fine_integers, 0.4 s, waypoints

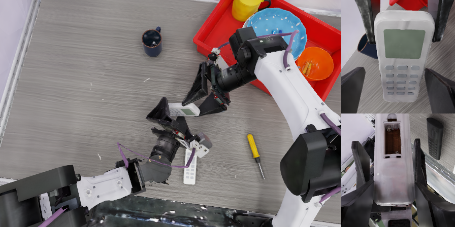R 311 -39 144, -33 75 -58, -29 -66 -69, 49. L 300 9 118, 95 -30 -9, -27 -63 -73, 75. Camera 145 1 756, 22 2 -98, 13 -99 0
31062,-3888,14388,-22374,1651,5392,4851,30044,895,11773,-17759,11167,-18501,7488

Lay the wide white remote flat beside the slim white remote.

31096,-3855,14503,-22340,1620,5371,3452,30043,453,11043,-17737,11461,-18482,3454
